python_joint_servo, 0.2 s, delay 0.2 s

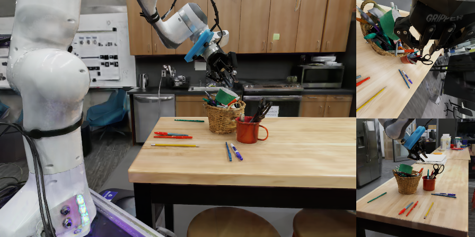R joints -6 11 7 -107 -44 101 23, 559 -161 217, -18 -67 -72, -4 -72 69, 28. Camera -200 -502 306, 76 59 -26, 61 -79 -2
arm.servo_j([-0.108, 0.198, 0.121, -1.861, -0.760, 1.762, 0.409])
arm.gripper.move(0.028)

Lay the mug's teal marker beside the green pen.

arm.servo_j([-0.191, 0.372, 0.030, -1.535, -0.533, 1.743, 0.788])
